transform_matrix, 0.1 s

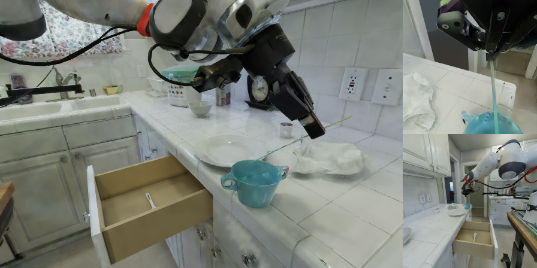R 681 -309 384, 28 -53 -80, -89 -45 -1, 4. Camera 388 -478 495, 45 82 -36, 87 -49 -4
matrix: 0.358 -0.892 0.276 0.681 -0.714 -0.452 -0.535 -0.309 0.602 -0.006 -0.799 0.384; gripper: 0.004

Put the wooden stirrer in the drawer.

matrix: 0.355 -0.894 0.275 0.680 -0.715 -0.449 -0.536 -0.309 0.603 -0.006 -0.798 0.384; gripper: 0.000
